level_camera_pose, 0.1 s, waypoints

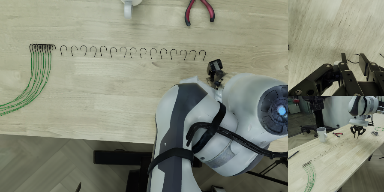R 170 704 -74, -4 100 0, -32 -1 95, 28. Camera 751, -2 99 -15, 100 2 0
R543676232496600500468499595028

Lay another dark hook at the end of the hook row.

R544678244500600499470500595000
